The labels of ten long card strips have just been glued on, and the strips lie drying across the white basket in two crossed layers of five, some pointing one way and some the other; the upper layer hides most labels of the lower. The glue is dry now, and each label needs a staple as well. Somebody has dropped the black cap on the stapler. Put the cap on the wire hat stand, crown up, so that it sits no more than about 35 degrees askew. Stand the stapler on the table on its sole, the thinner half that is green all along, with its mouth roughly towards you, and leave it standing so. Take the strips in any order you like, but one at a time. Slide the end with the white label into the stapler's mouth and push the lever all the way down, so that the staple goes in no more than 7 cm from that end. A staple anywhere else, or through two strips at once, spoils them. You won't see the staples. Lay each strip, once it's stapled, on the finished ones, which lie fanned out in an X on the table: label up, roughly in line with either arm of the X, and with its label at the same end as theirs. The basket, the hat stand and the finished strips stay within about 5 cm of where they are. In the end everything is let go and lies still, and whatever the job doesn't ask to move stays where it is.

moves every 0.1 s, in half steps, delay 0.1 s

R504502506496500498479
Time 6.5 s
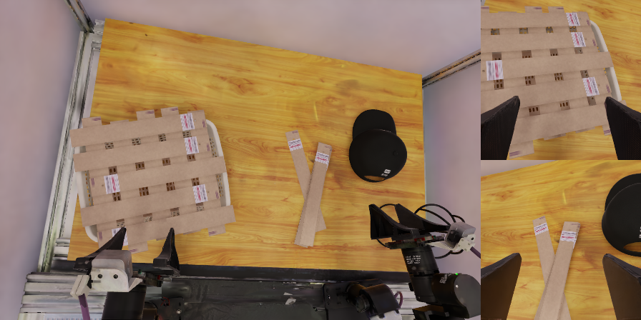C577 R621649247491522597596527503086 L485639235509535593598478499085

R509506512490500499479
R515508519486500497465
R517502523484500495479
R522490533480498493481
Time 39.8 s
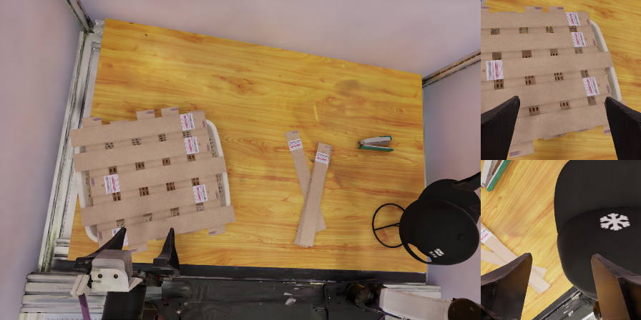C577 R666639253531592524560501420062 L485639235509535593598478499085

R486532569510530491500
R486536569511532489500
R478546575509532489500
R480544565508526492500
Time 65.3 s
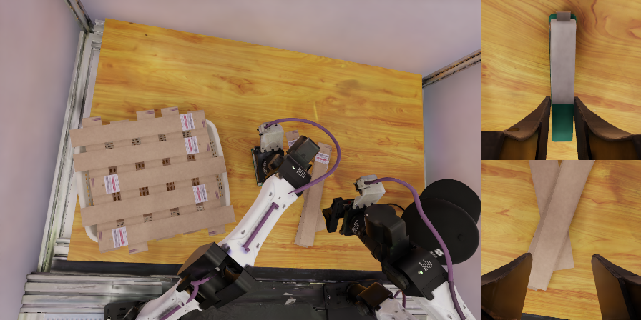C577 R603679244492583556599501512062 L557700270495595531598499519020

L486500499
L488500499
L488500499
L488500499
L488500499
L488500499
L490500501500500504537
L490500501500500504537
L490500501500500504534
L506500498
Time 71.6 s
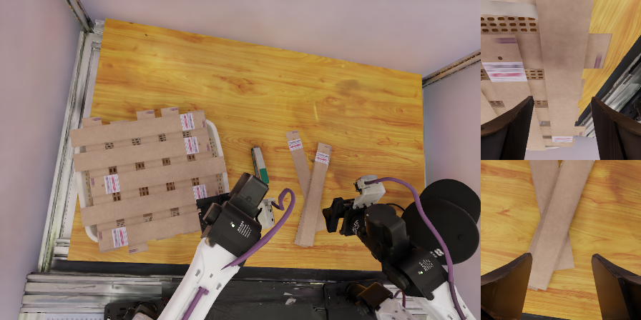C577 R603679244492583556599501512062 L513673235502600498520497402056

L505530512
L509524517506502496500
L509526515506502498500
L509520514506502498500
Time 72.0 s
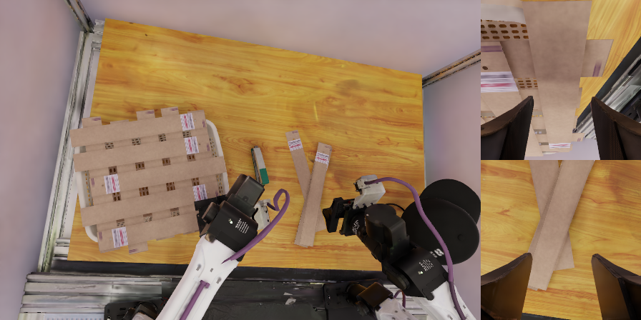C577 R603679244492583556599501512062 L512677234501600497520497402056

L507518512506500498500
L505518510506500498500
L504520508
L504518508506500498500
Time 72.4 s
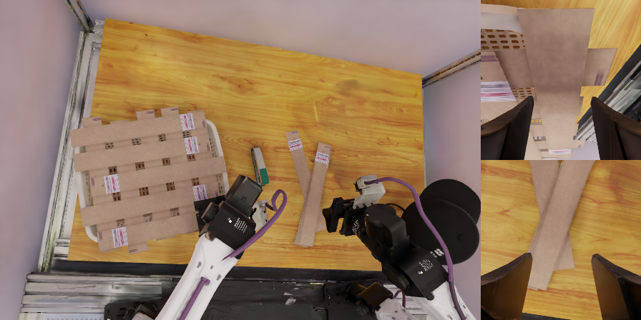C577 R603679244492583556599501512062 L512680234501600497520497402056

L504514508
L504514508
L504514508
L504514508
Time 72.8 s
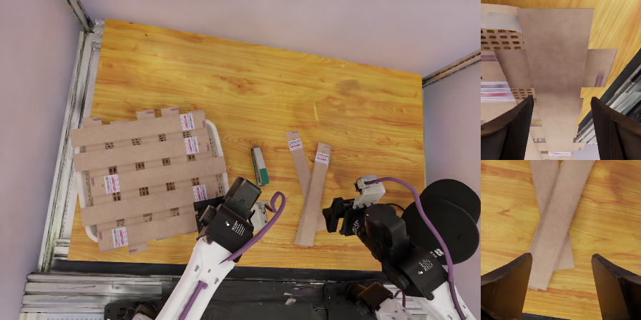C577 R603679244492583556599501512062 L512680234503600499520498402056

L504514508
L504514508
L504514508
L504514508
L502502504
L502492502
L502484504
L504476508
L505476510
L507478512
L507484510
L505488510
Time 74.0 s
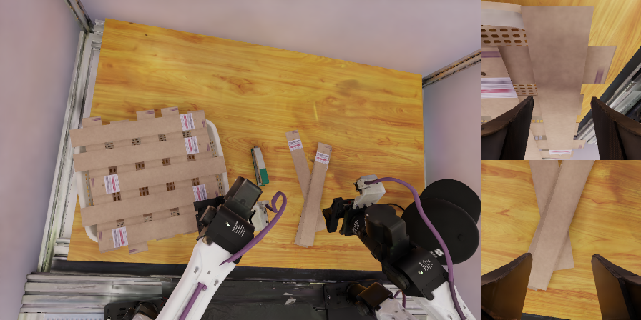C577 R603679244492583556599501512062 L512679234503600499520499402056

L505488510
L505490510
L502496506
hold
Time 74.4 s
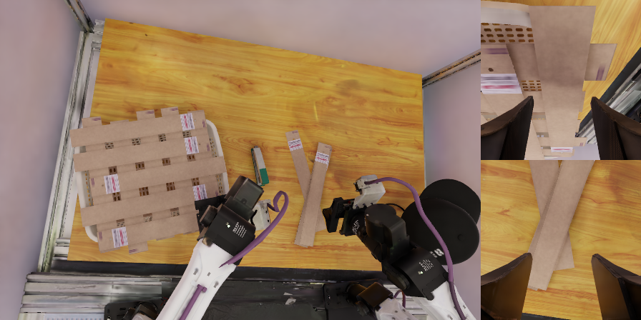C577 R603679244492583556599501512062 L513676235504600501520500402056

L500504500
hold
hold
hold
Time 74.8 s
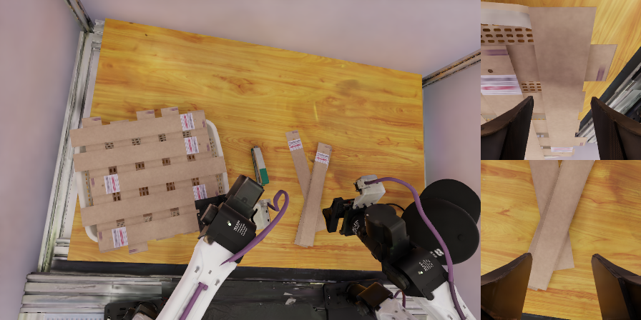C577 R603679244492583556599501512062 L513677235503600500520499402056

hold
L502508506
L504514508
L507518510
L504518508
L502518504
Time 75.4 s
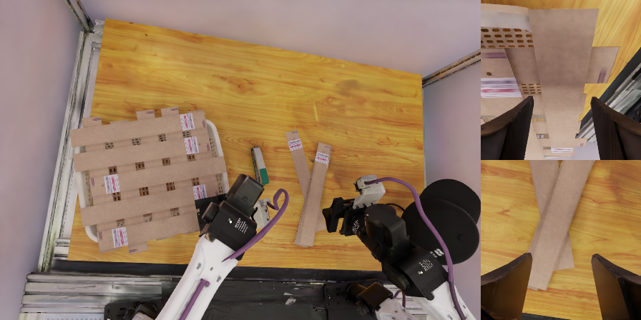C577 R603679244492583556599501512062 L513678235502600499520498402056

L500518500
L498522494
L495524490
L493520490
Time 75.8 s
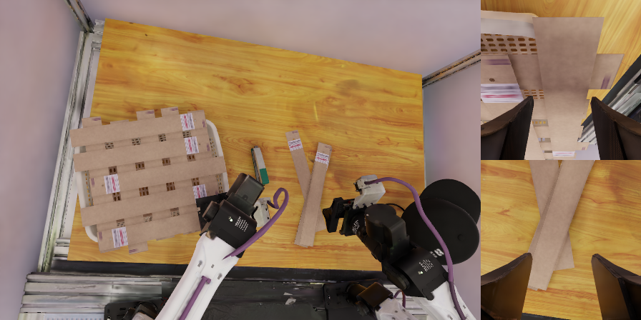C577 R603679244492583556599501512062 L513680236502600499520499402056

L496512494
L496512494
L498512494
L498512492
L498512494
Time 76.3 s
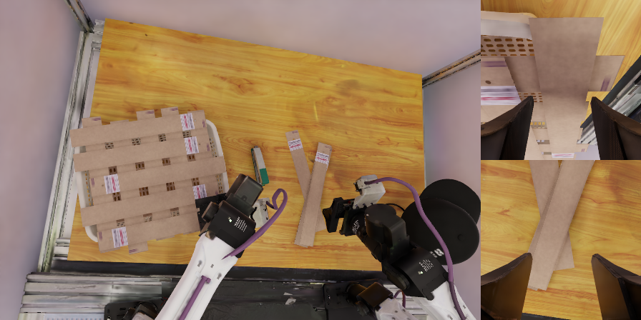C577 R603678244492583556599501512062 L513680236502600499520499402056

L496512494
L496512494
L498500496
L500488498
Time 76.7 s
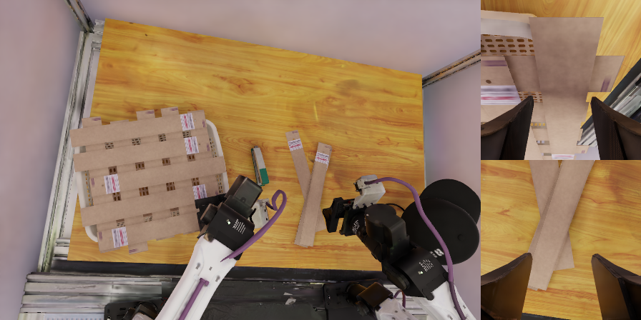C577 R603678244492583556599501512062 L513680236503600501520500402056

L498482496
L498474494
L500474496
L500478498
L500482500
L500484500
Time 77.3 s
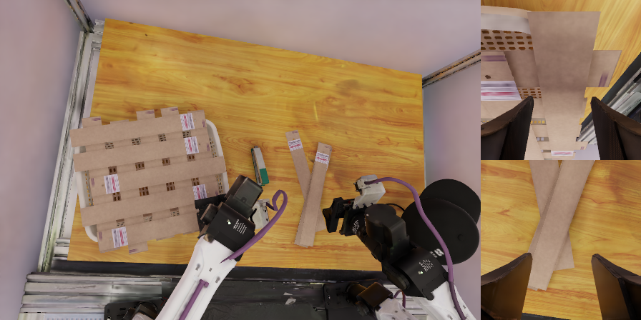C577 R603678244492583556599501512062 L512679235503600500520499402056

L502484502
L502484502
L502486502
L502492500
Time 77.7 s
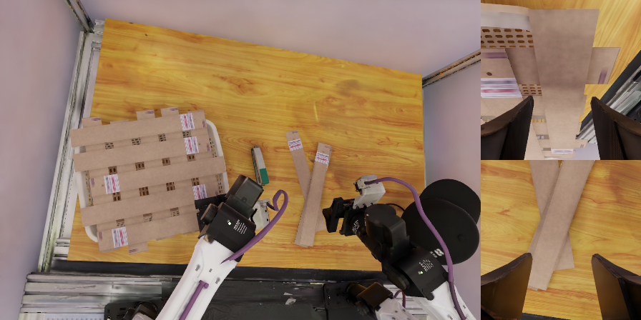C577 R603678244492583556599501512062 L513678235503600500520499402056

L500496498
hold
hold
hold
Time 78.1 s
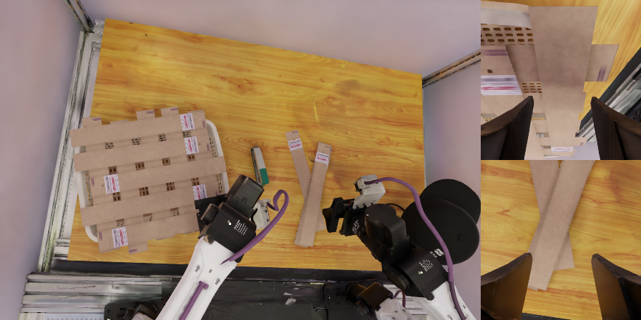C577 R603678244492583556599501512062 L512677235502600500520499402056

hold
L502506504
L504512504
L506518506
L504518502
L502524500
L500530498
L498534494
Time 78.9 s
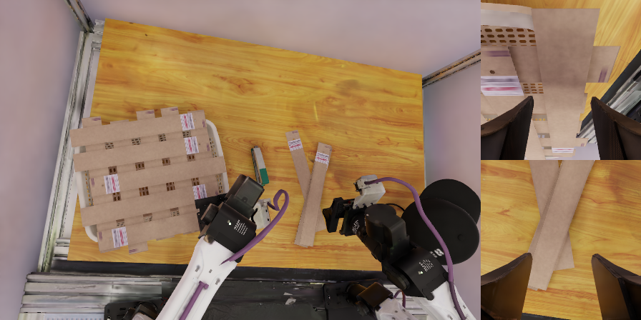C577 R603678244492583556599501512062 L513677236503600500520500402056

L496534492
L496528492
L498520496
L498518496
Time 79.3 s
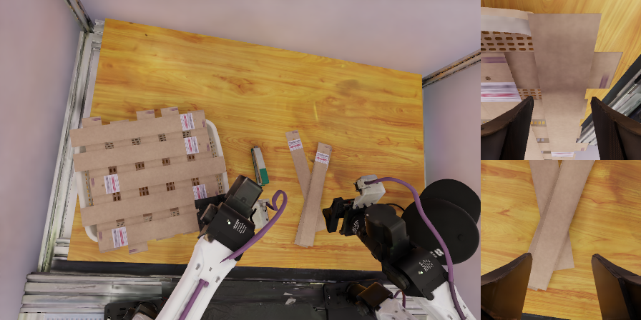C577 R603678244492583556599501512062 L513680235503600500520500402056

L498518494
L498518494
L498516494
L498512494
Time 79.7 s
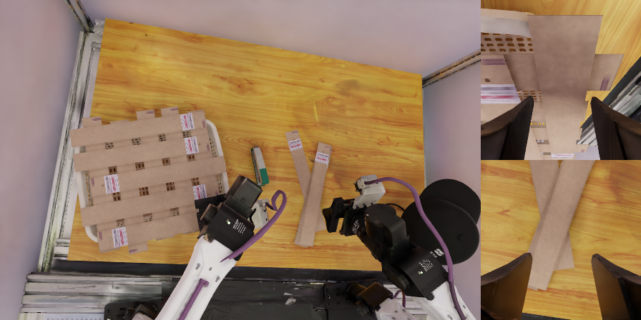C577 R603678244492583556599501512062 L513680235503600501520500402056

L498512496
L498512494
L500502496
L500492498
L498482496
L498474496
L500476498
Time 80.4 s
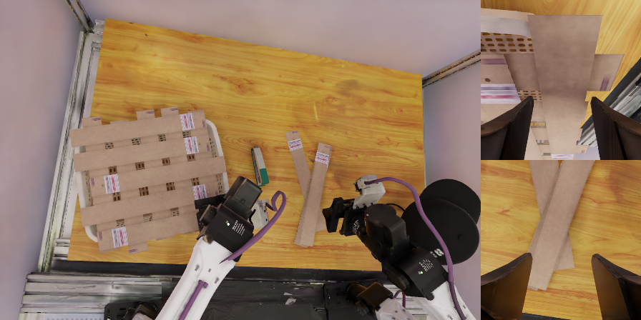C577 R603678244492583556599501512062 L513680235503600501520500402056

L502480500
L502486500
L502486500
L502486502
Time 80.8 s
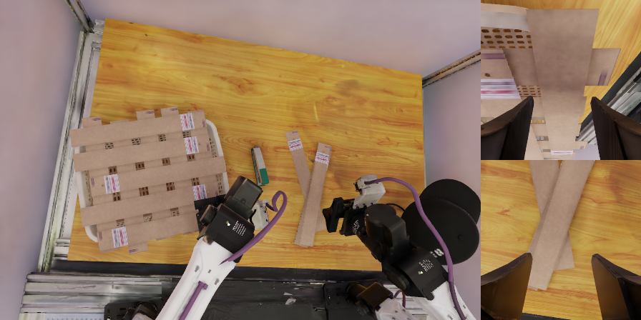C577 R603678244492583556599501512062 L512679235503600500520500402056

L502486502
L502488502
L502494500
hold
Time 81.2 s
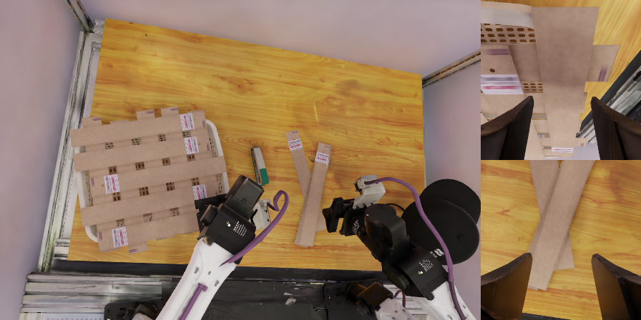C577 R603678244492583556599501512062 L513677235503600501520500402056

hold
hold
hold
L502504502
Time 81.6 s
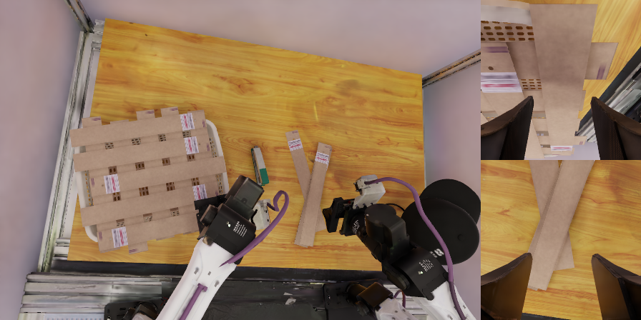C577 R603678244492583556599501512062 L512677235503600500520500402056

L504510504
L506518506
L506522506
L504520504
L504520502
L500524498
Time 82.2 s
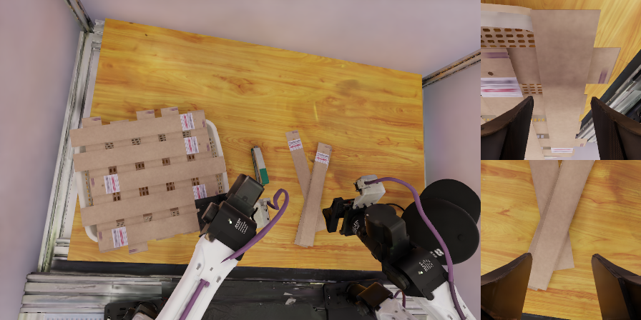C577 R603678244492583556599501512062 L513678236502600500520499402056

L498530494
L495530490
L497524490
L500516494
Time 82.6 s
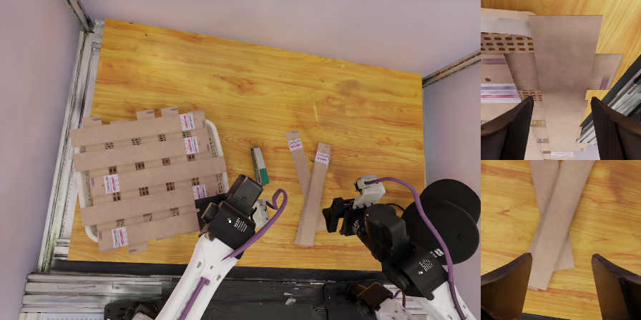C577 R603678244492583556599501512062 L513680235502600499520499402056

L500514494
L498514494
L498514492
L498512492
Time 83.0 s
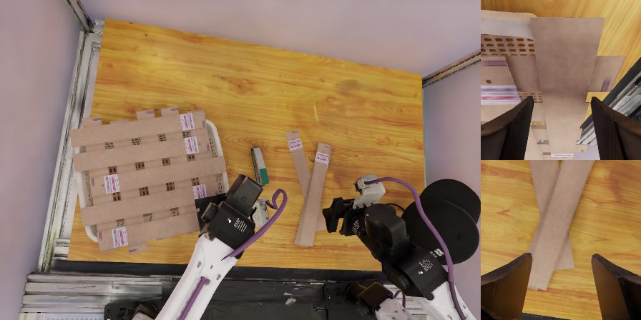C577 R603678244492583556599501512062 L513680236502600500521500402056

L498512492
L498512492
L498512492
L500506494
L504502494
L506498494
L508494496
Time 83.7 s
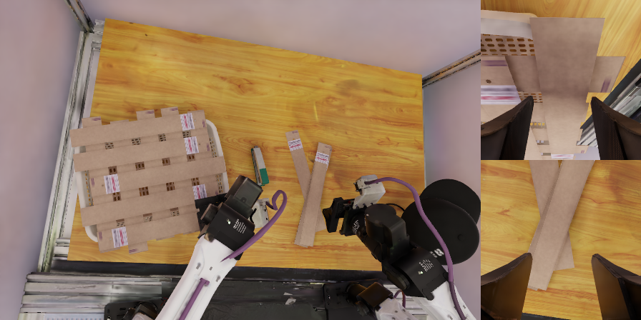C577 R603678244492583556599501512062 L513680236502600501520500402057

L508494496
L506494496
L504498500
L504502502
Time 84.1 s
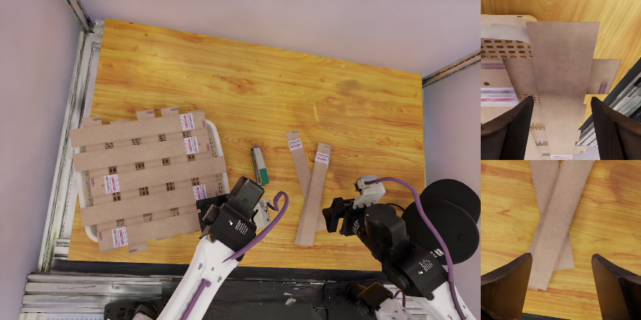C577 R603678244492583556599501512062 L513680235503600501520500402057

L504506502
L504510500
L502510498
L502510498
L502510498
L502510498
L502510498
L500508498
L502506498
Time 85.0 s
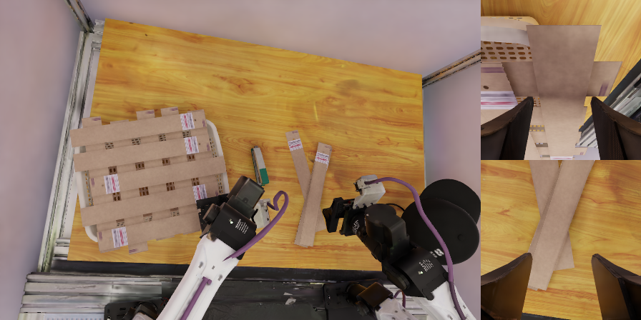C577 R603678244492583556599501512062 L514681235502600500520500402057

L502504498
L502504498
L502504498
hold
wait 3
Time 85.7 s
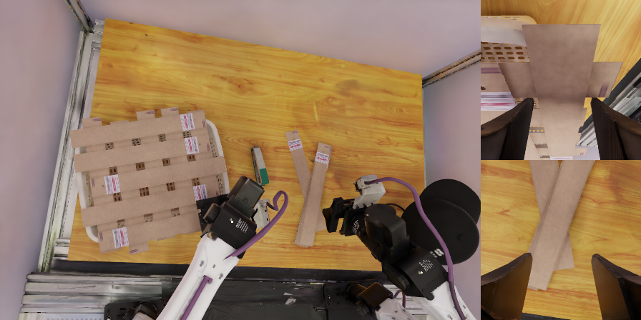C577 R603678244492583556599501512062 L514682235502600499520499402057

hold
L500498500500502498460
L500498500500502498460
L500498500500502500460
L498498500500502500460
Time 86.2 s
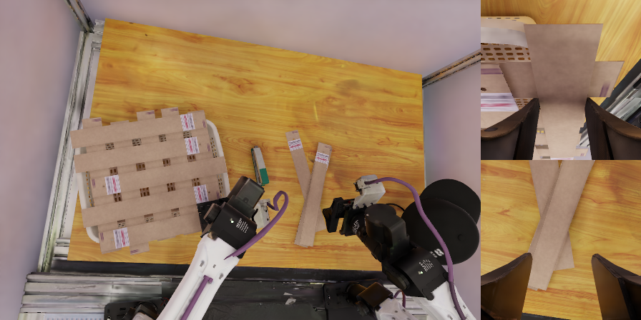C577 R603678244492583556599501512062 L514682235502600499520499402043

L498498500500502500460
L500498500500502500460
L500474502
L502450502
L518434493500510500490
L531426484504520500490
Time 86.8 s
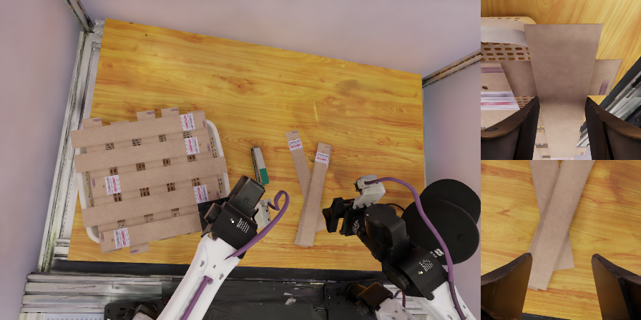C577 R603678244492583556599501512062 L515679236504600500520499402043

L544440463502534502490
L549454451500544506490
L551462449502550506490
L553464455504552504490
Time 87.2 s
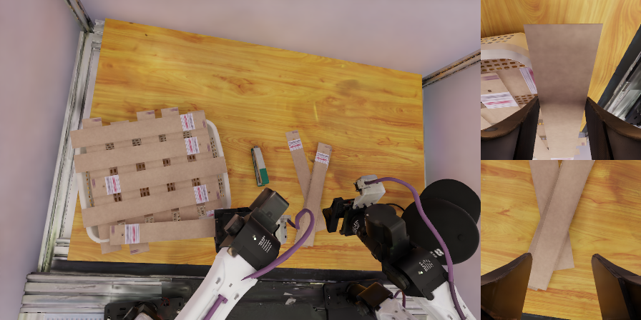C577 R603678244492583556599501512062 L525673229503600499499499400043

L552470459506552504490
L552472463506552504490
L554476465506552504490
L554478467508552504490
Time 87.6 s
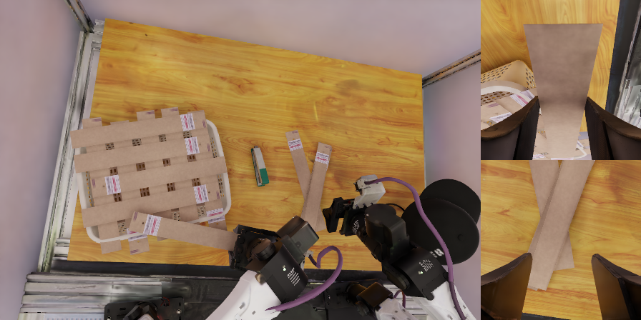C577 R603678244492583556599501512062 L533672221503600498475499403043

L554480467508552506490
L554480469508552506490
L554480471508554506490
L552484473508554506490
